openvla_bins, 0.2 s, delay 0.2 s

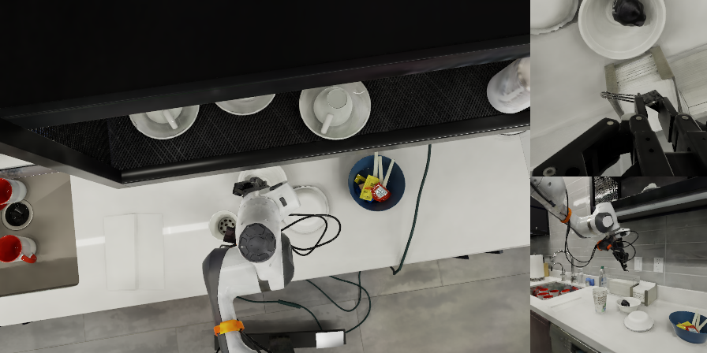R -11 22 1086, 1 -30 95, -97 -24 -6, 18. Camera 1362, 0 -14 -99

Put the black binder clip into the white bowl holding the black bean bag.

124 126 153 116 129 137 1
